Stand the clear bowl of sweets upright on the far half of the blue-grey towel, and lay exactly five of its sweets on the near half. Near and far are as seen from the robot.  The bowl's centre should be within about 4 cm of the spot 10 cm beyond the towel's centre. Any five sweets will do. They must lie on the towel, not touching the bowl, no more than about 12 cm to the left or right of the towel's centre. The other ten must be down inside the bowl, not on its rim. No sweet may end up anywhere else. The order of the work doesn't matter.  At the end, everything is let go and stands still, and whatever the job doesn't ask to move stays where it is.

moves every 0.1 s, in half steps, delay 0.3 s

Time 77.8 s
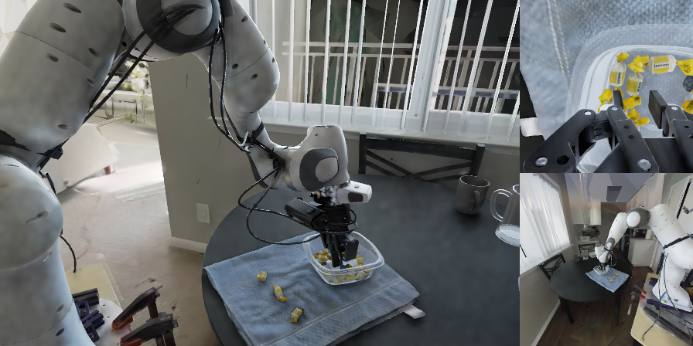C525 R550643420516597479464525590030e463503390

R503506503502500499473
R503504503502500499483
R501502504502500499489
R501502504502500499489
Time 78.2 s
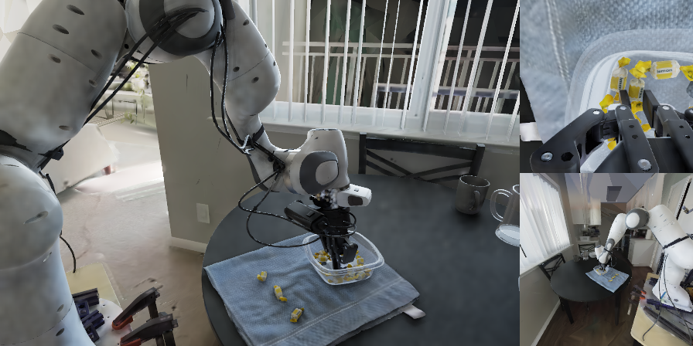C525 R550645419515596479464526590014e464504391

R501502504502500499489
hold
hold
hold
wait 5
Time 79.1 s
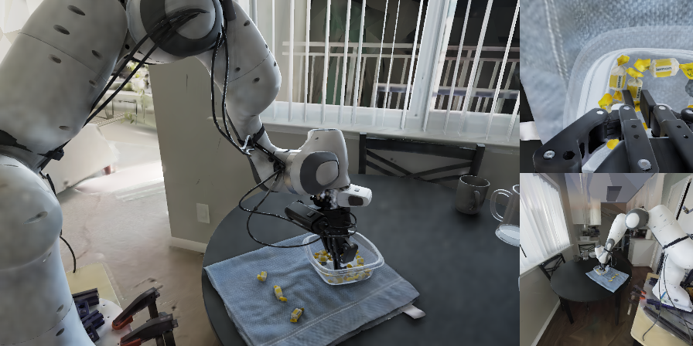C525 R550645420515597479464525590011e464504391

R495480504
R492458507
R485418517503498501490
R476380520503494503490
R446360504505488507490
R417356481506482510490
R395394451507480512490
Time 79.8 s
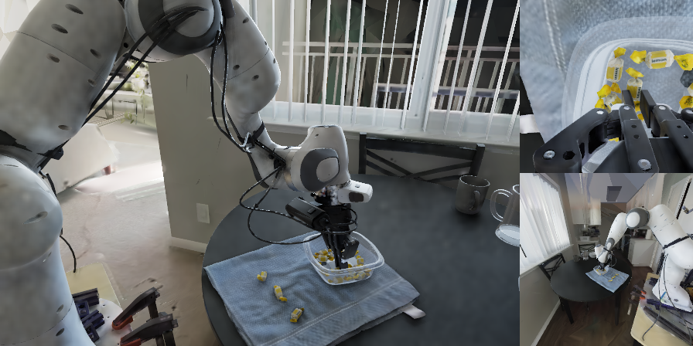C525 R551641422517597481464524590011e463502390

R385434429508480514490
R380468418510482513490
R408484435508488510490
R410488438509488507490
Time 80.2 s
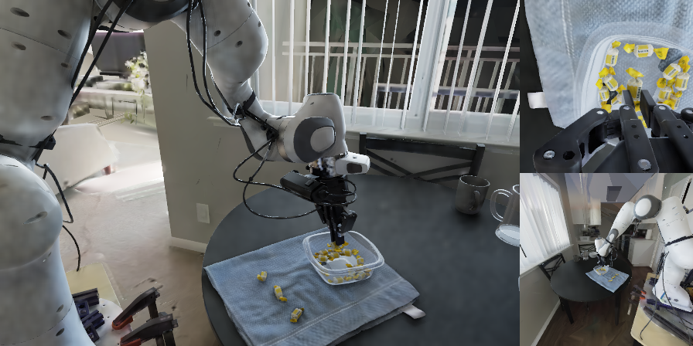C525 R546625422516598486457520588011e456491382

R410488440509486507490
R403488437512484508490
R420484449509488507490
R419484446511488506490
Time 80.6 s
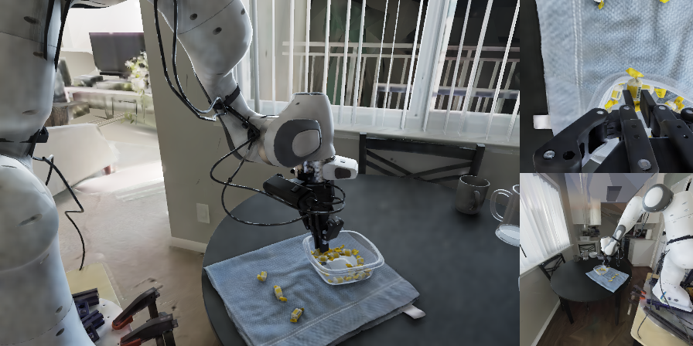C525 R535624413513599489450516585011e450483374

R416484444511488506490
R407488437512486508490
R424486448510490505490
R425498450510488505490
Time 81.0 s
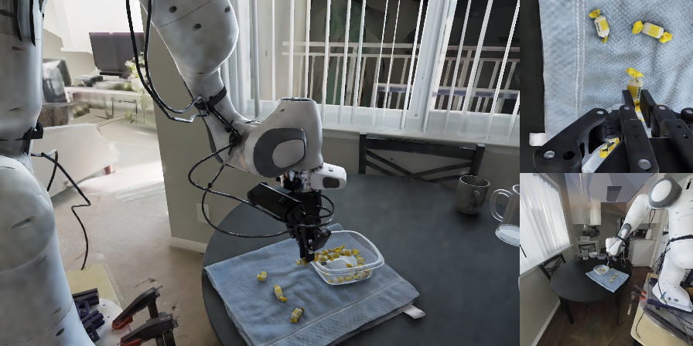C525 R526624406511599493444512582011e446479368

R425512450510488505490
R421524447511486506490
R430542452511486506490
R445550463511486506490
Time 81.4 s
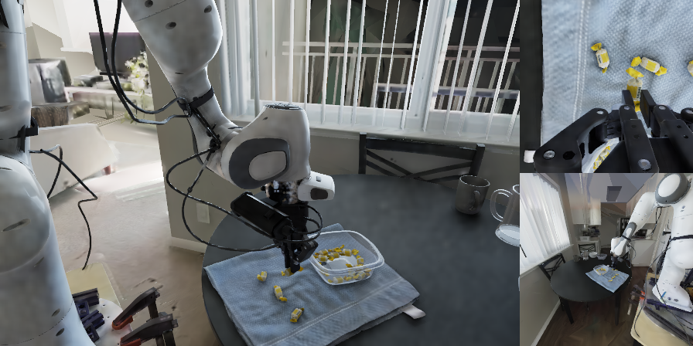C525 R518625399509600497440508580011e443477363

R459552473508486505490
R476540482505490502490
R487540488503494501490
R492536490
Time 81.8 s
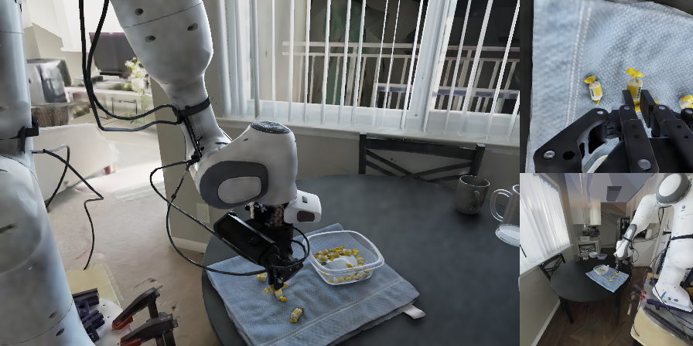C525 R508632393505600504434500575011e443477362

R493534494
R496532495
R499526496
R500524496
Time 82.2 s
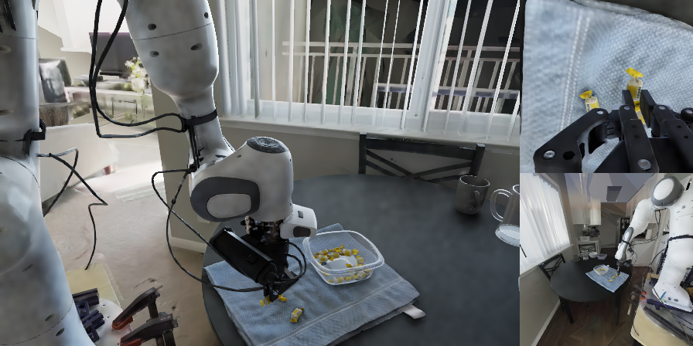C525 R506637391504600505432499573011e448479364

R500522496
R500520496
R500520496
R501516497
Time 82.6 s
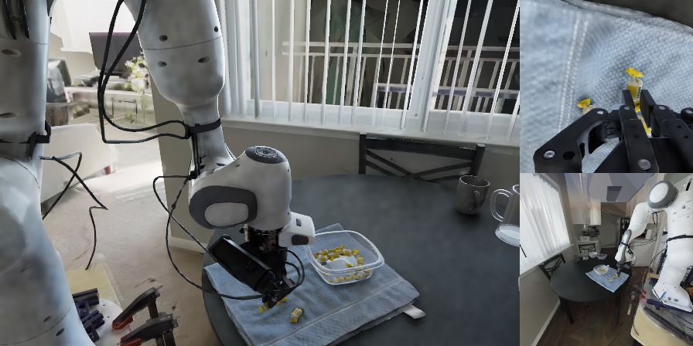C525 R505642391504600505431499573011e452481366

R501510497
R500504496
R500502496
R500500496
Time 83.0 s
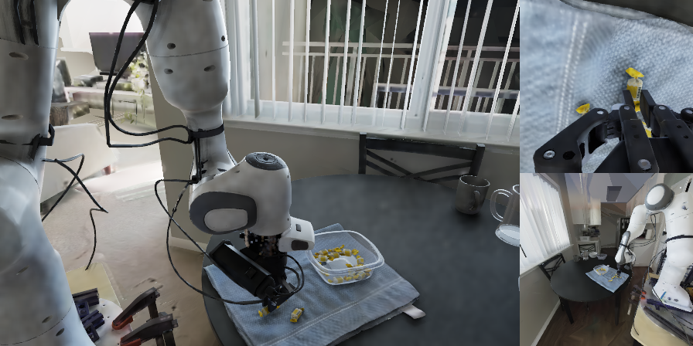C525 R505645391504600505431499573011e455483366

R500500496
R499500496
hold
hold
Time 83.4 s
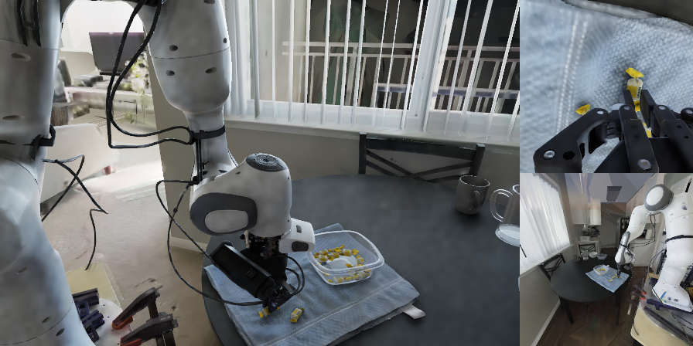C525 R506645391504600505431499573011e455483367

hold
R499500498500498500523
R499500498500498500523
R499500498500500500522
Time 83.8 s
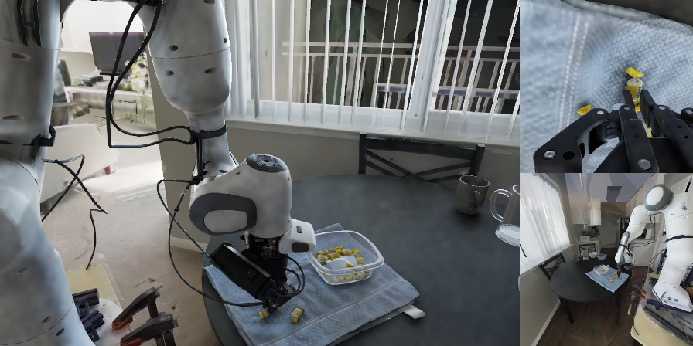C525 R506645391504600506431499573011e455483367

R499500498500500500513
hold
hold
hold
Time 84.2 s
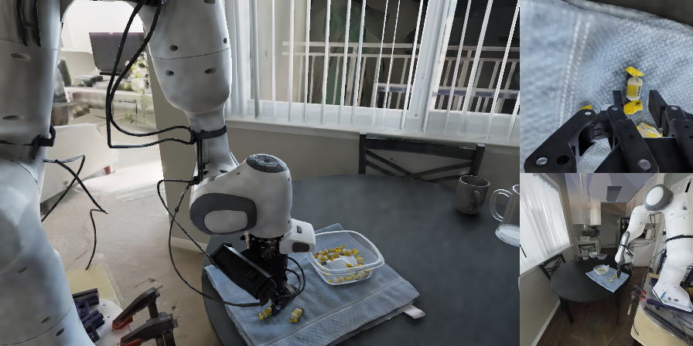C525 R506645391504600506431499572032e455483366

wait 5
R497470499
R497442497
R508404503496494495491
R515370511495490491491
R528380532491488488494
R535404546491488488500
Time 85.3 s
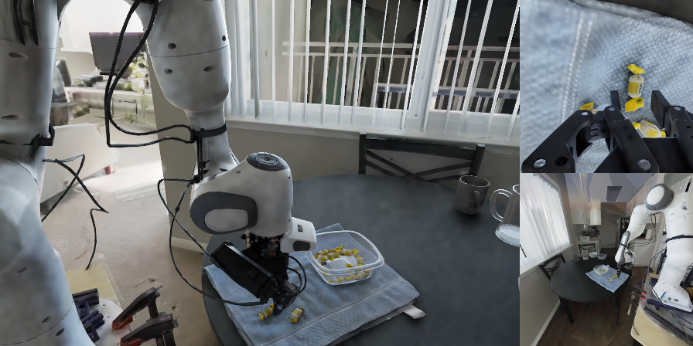C525 R507643390505600505430499572033e453482366

R541436551491490488500
R556466551489490489500
R568486553487492488500
R577498554487492488500
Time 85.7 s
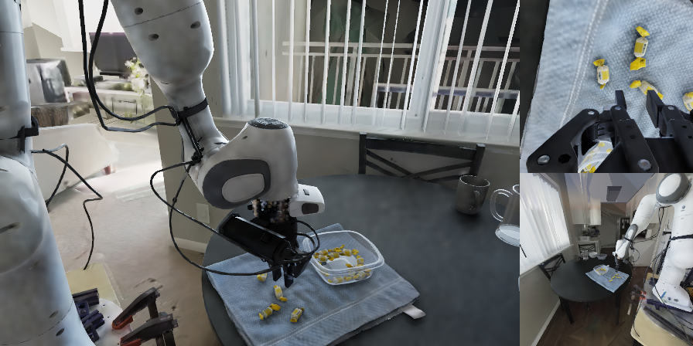C525 R513628395512599503425507566025e443476362

R582506556485490489500
R586510557484490487500
R588510556484490487500
R590508555484490487500
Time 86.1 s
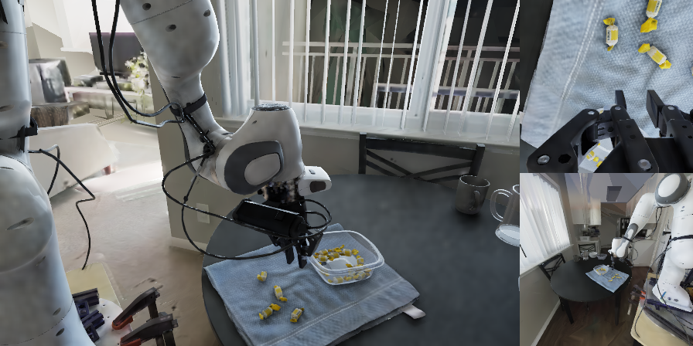C525 R522624403519598501421515560025e443477365

R589506553484490487500
R580504546484492487500
R571504539485494489500
R562504532485496489500
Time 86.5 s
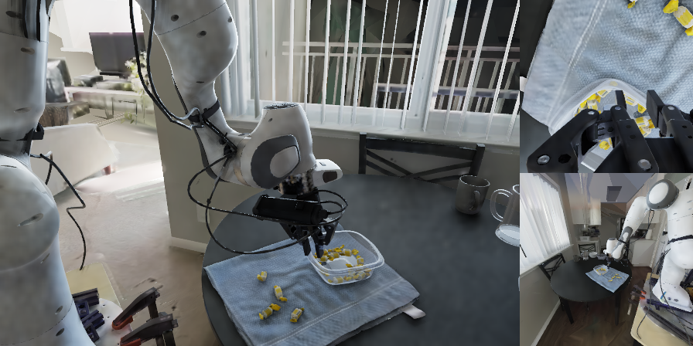C525 R533625412526597499418522553025e448482372

R553502527487498490500
R547500521488498492500
R536498514489500494500
R531496509492502495500
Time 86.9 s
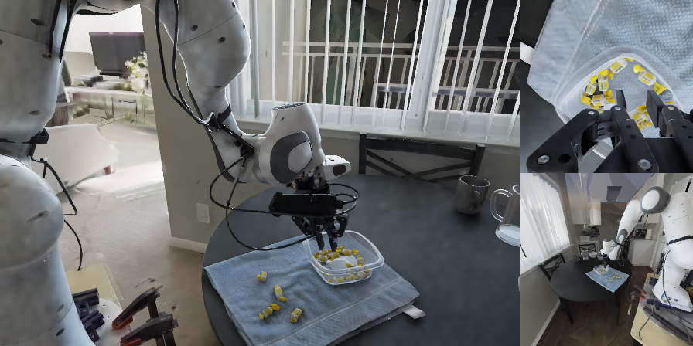C525 R542626419531595496417529548025e452486378

R527494509492502495500
R527494509492502495500
R527494509492502495500
R527494509492502497500
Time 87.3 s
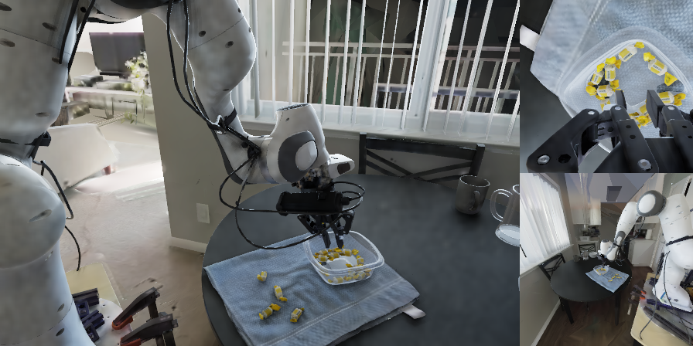C525 R546627422533594496417531546025e453488381

R522494507492504497500
R519494504492504497500
R513494501492504497500
R510496498493504498500
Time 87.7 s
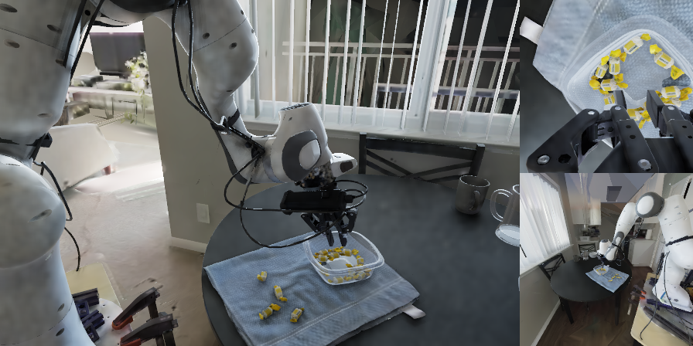C525 R548627423534594496417532545025e454490382

R508494499493504498500
R507494497493504498500
R508494499495502498500
R504496500
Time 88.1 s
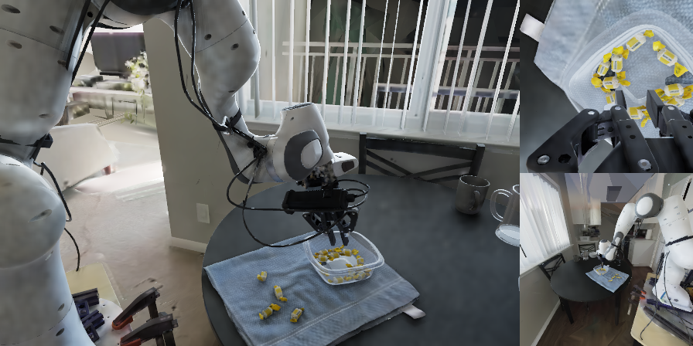C525 R549627424534594495417533545025e455490383

hold
hold
hold
hold
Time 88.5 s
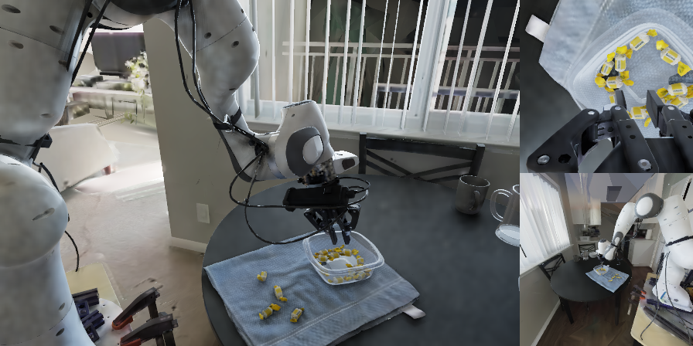C525 R550626424535593492418534545025e454490383

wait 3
R510526494496500500500
R521552488490500502500
R525562486490500502500
R530568488490500502500
R529564491490500502500
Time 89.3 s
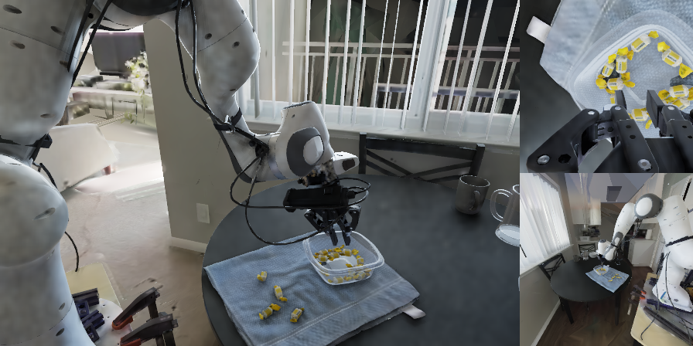C525 R550626423535593492418535545025e454491384

R529554491492500501500
R525544492494500500500
R523536493
R519528495496502501500
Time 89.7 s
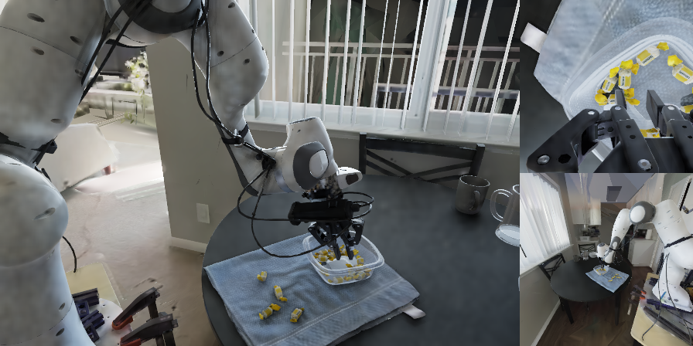C525 R553636421534593486417536542025e458497389

R514518497
R510510498
R507504497
R506502498
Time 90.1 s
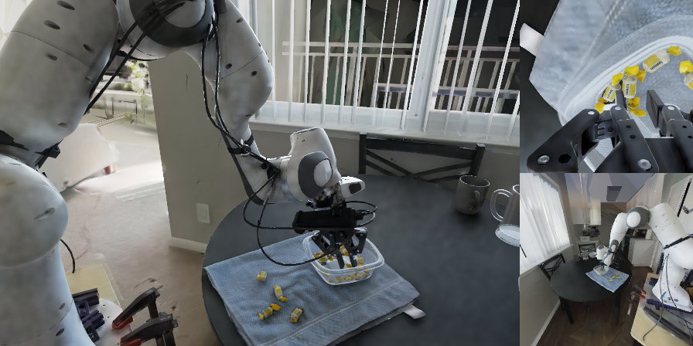C525 R555642420534593483417538541025e461502392

R503502497
hold
hold
R497504503
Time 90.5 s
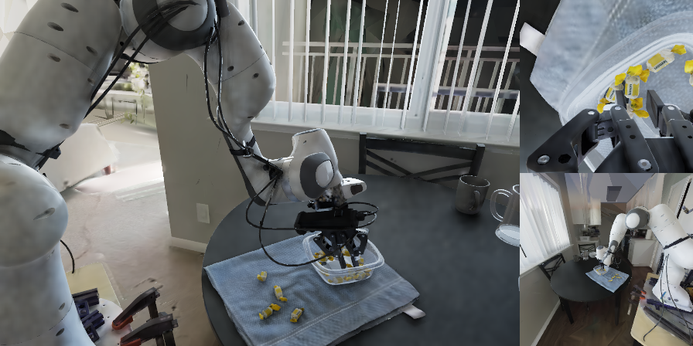C525 R556642420534592482417538541025e462503392

R498502505
R498502505
R501506502
R504512499
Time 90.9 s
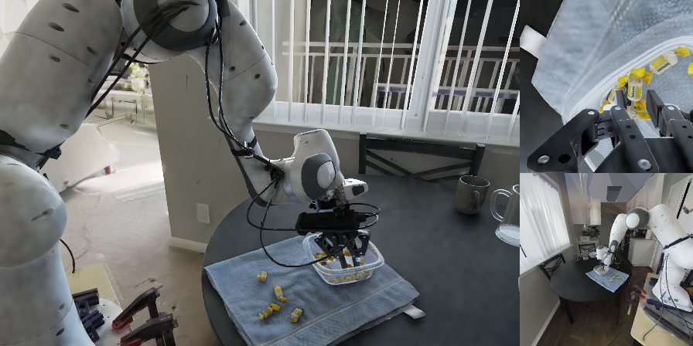C525 R557642419533593482417538542025e462503392

R505514496
R507516495
R507516497
R506512500501498497475
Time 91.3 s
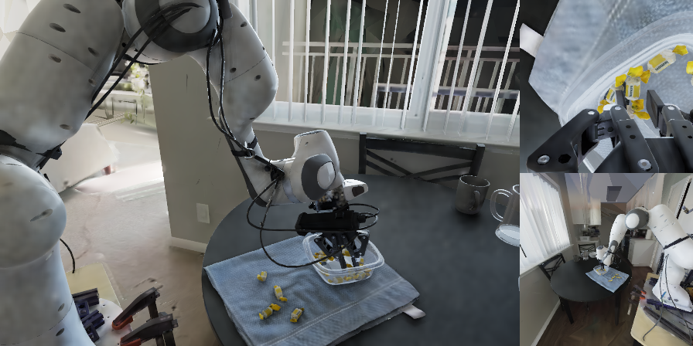C525 R556643420533593483417537542025e462503392

R505506502501498497475
R504502505501498497478
R504500505503498497486
R504500505503498497486
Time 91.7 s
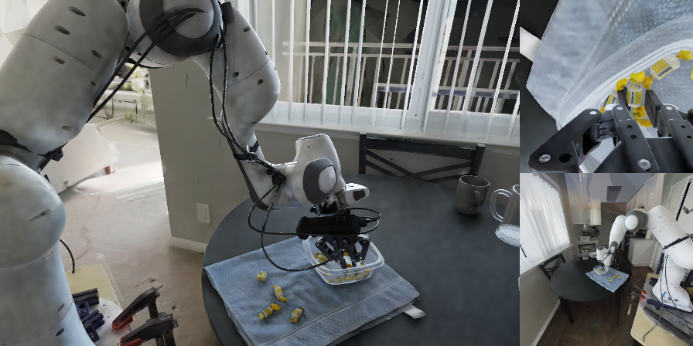C525 R557645418532593482417537542018e464505392

R503500503501498497486
hold
hold
hold
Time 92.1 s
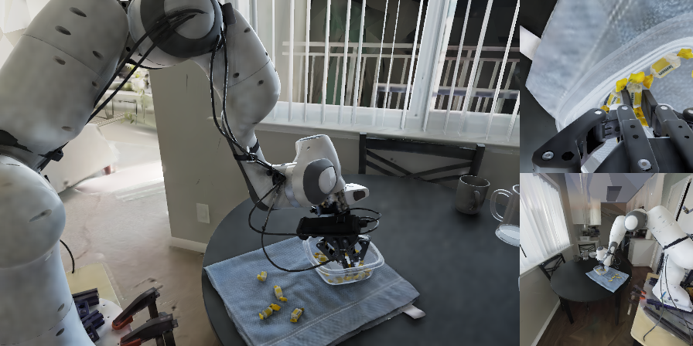C525 R557645419533593482417537542014e464505392

hold
hold
hold
hold
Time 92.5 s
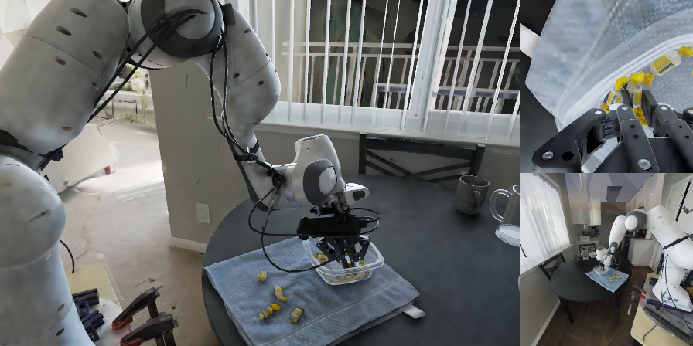C525 R557645419533593483417537541014e464505392

hold
hold
hold
hold
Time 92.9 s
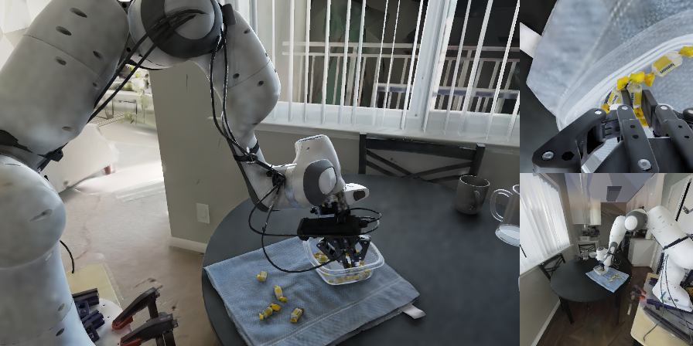C525 R558645419534593483417538541014e464505393

hold
R488478502
R481454507
R465414516502496506490
R450376520502492510490
R417360508502482516490
R388358498502472523490
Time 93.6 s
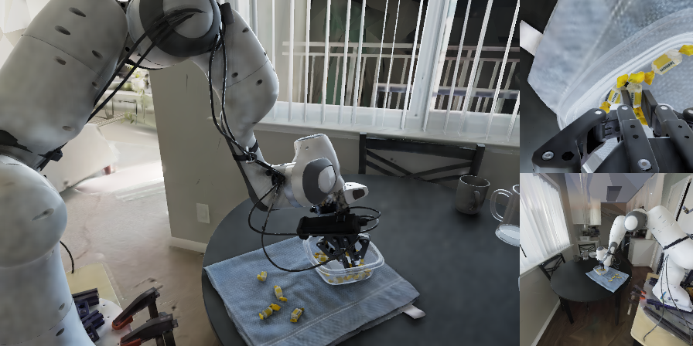C525 R558644420534592483417539541014e462504392

R398398492503478520490
R394436477503480520490
R395468468503480520490
R389486463504478522490
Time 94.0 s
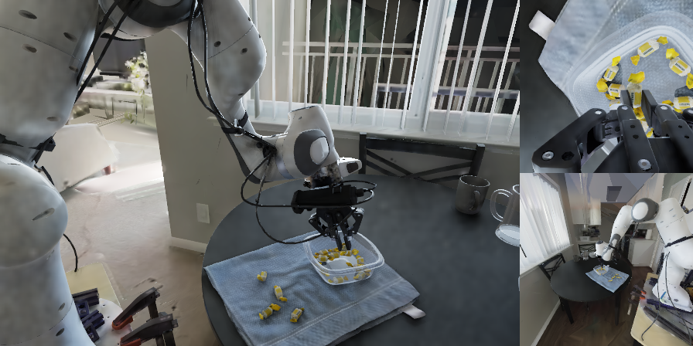C525 R550628423532594486412535534014e456493386

R409488471505482518490
R413484474507482517490
R409480475508480516490
R402480474508478516490
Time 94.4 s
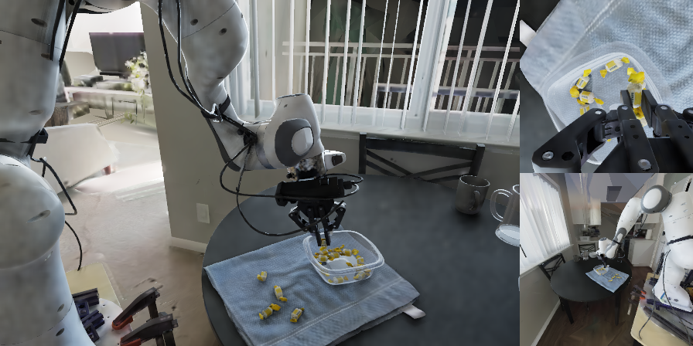C525 R537624419525596488407527525014e450485378

R419478478507482512490
R418478476507482512490
R413478476508482514490
R406480472508480516490
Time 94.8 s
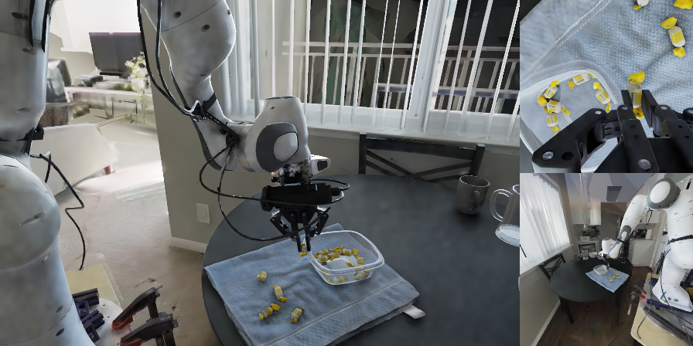C525 R525625415518598491403520516014e447481372

R423480478509482512490
R425490478509482512490
R422500476509480512490
R415512475507478512490
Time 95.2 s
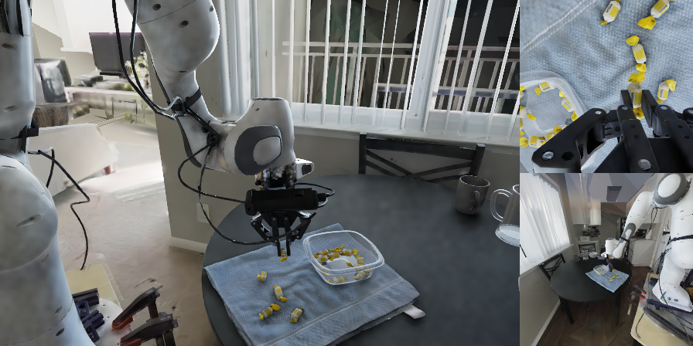C525 R514625412513599493401513509014e443478368

R434506480505484509490
R449524485508482510490
R464534490508482510490
R474544493508482510490
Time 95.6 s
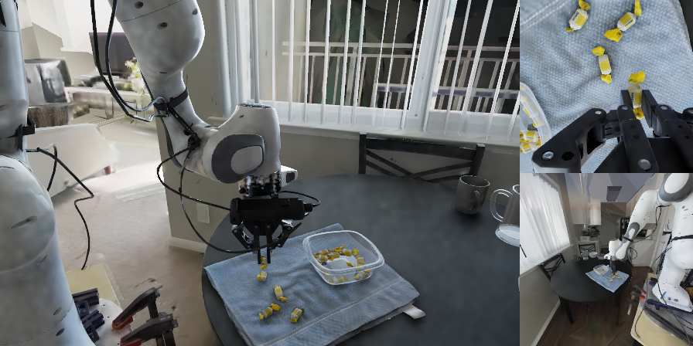C525 R501628408506600495400506499014e440476365

R486536497505488507490
R494538502504492505490
R500536506503494503490
R505534509505496502490
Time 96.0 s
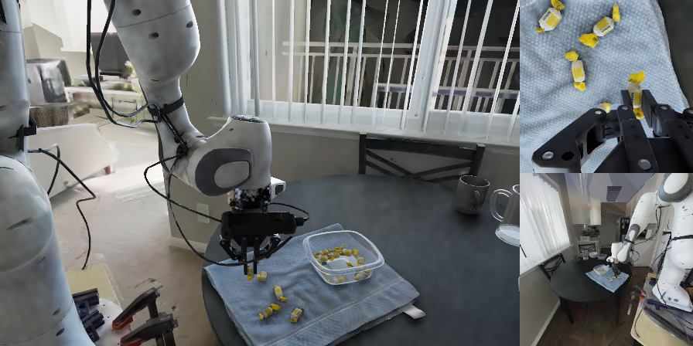C525 R495634406501600497400501490014e441477366

R508532510505496502490
R509526512505496502490
R511522513
R512518515
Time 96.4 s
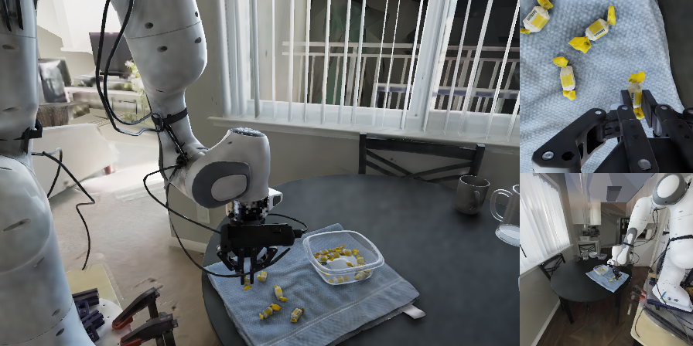C525 R493640404499600497401499488014e445479369

R513518516
R512518515
R512514515
R512508515
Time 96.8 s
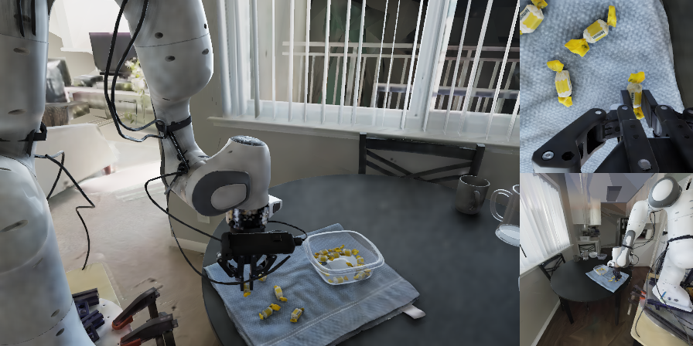C525 R493643404499600498401499487014e448481371

R512502515
R510498515
R510498515
R509498512
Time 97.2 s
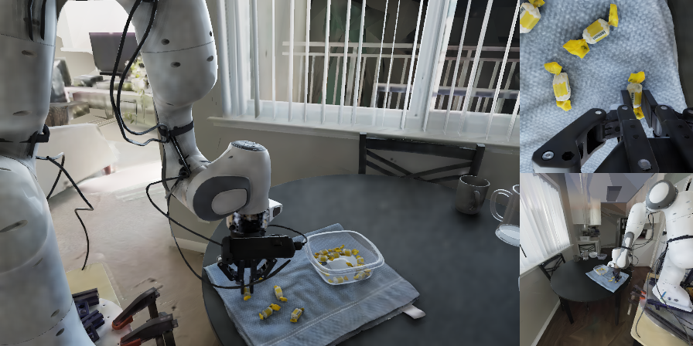C525 R493646404499600497401498486014e450483373

R507500506
hold
hold
hold
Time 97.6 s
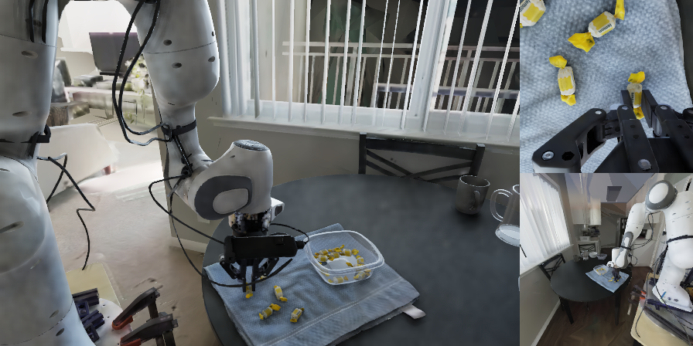C525 R494645406499600499401499486014e451483373

hold
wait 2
R500498500500502500520
R500498500500502500520
R500498500500500500520
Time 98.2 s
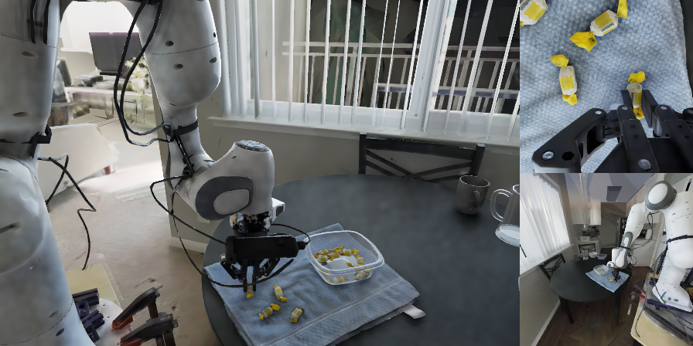C525 R494646406499600500401498486014e451483373

R498498501500500500511
hold
hold
hold
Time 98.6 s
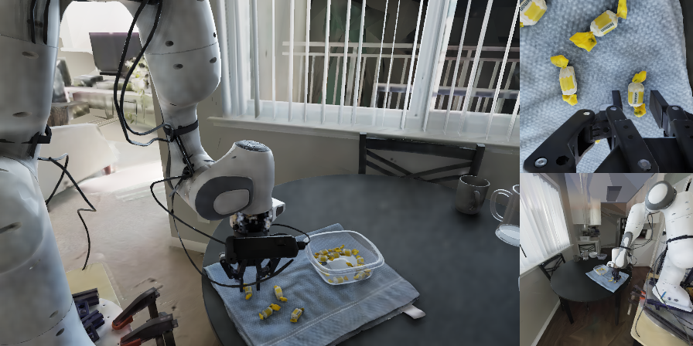C525 R494646406498600500401498486031e451483373

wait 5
R500468500
R500440500
R504396500500494500500
R506362498498486501500
R516342498499476498515
R527334498499470498515
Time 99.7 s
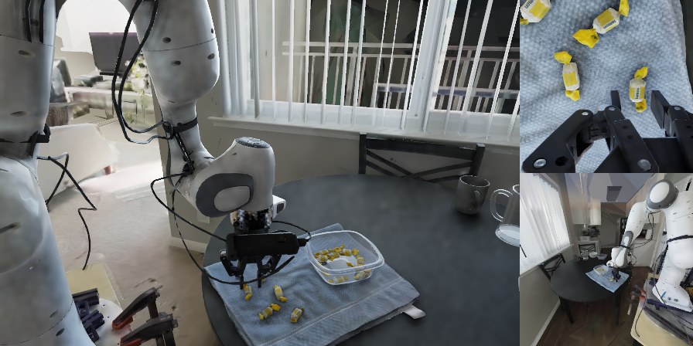C525 R495644407499600500401499486034e450482372

R544342498499466498524
R558352499497466499515
R576366503497464497525
R588378507495464498518
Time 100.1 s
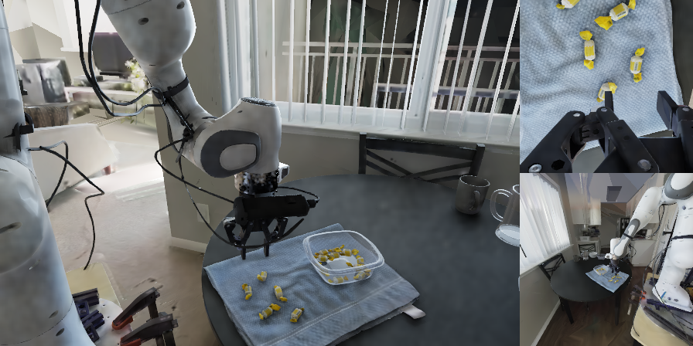C525 R498622410499600501403499476047e435474361

R595394508496466500521
R599406511496468500512
R593422509494470500511
R587434509494472500500
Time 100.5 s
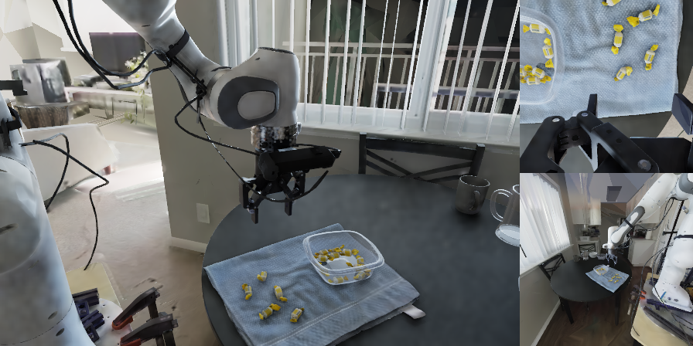C525 R508601413501600502409501459073e427471354

R563464503493482503500
R542490499493490503500
R525506492493494503500
R517512489493496503500
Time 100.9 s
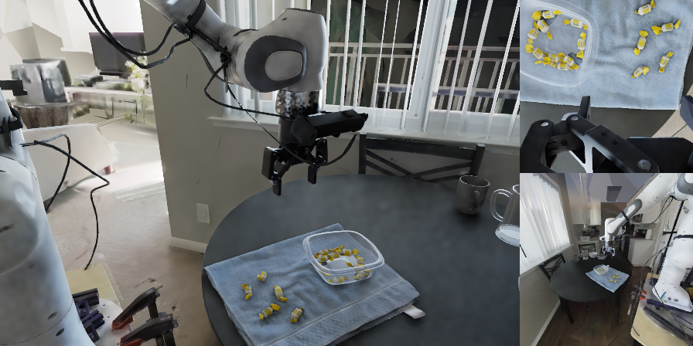C525 R520587416502600503415503447085e428471354

R514510486494496502500
R512506487494498502500
R511504489
R509502495
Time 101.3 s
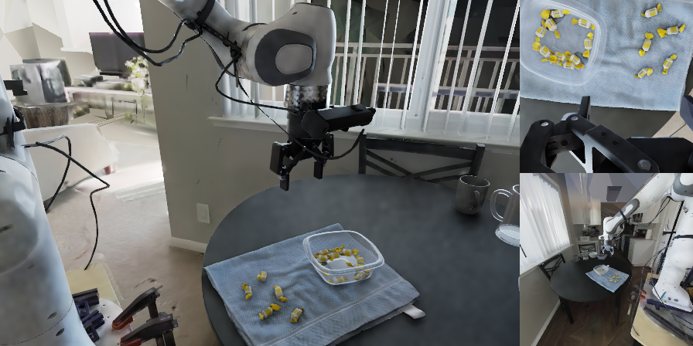C525 R523586417501600502417502445085e431472356

R504502499
hold
hold
hold
